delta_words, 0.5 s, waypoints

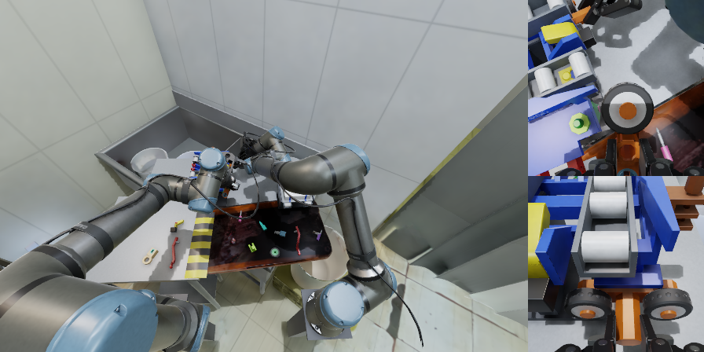R -142 850 770, -73 68 -5, -7 0 100, 23. L -148 741 544, 2 93 37, 94 11 -32, 22. Camera 951, 2 77 63, 100 -2 0

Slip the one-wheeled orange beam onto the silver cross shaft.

R right 0 tipnear 1 close 23 L left 100 up 30 away 40 tipnear 39 cw 14 tipright 28 close 22
